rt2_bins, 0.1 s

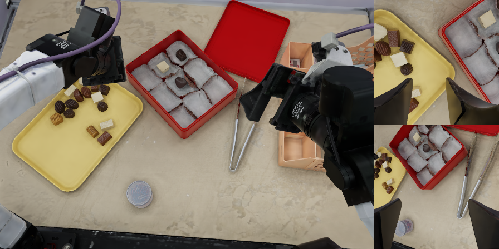R 282 -177 263, 76 34 -56, 8 -90 -43, 87. L 392 165 130, 56 4 -83, 17 -98 7, 45. Camera -3 -43 808, 38 2 -92, 7 -100 1

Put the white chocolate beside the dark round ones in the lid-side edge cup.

0 128 128 128 128 128 128 0 125 136 124 126 127 140 123
